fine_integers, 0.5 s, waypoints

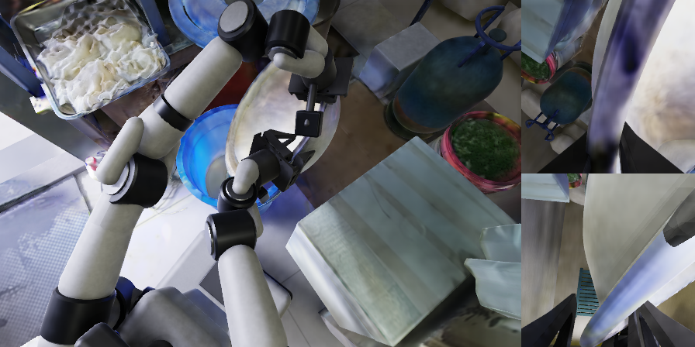R 441 11 844, 88 -27 -40, 23 96 -14, 49. L 549 21 871, 31 -25 -92, -29 90 -34, 14. Camera 216 -51 1324, 26 19 -95, 58 -81 0
44108,1109,84426,1430,19864,-2916,4851,54874,2137,87133,-4904,27918,-4423,1386

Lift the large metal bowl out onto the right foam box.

44297,963,84462,1490,19867,-2874,3044,54870,2132,87128,-4737,27989,-4454,0
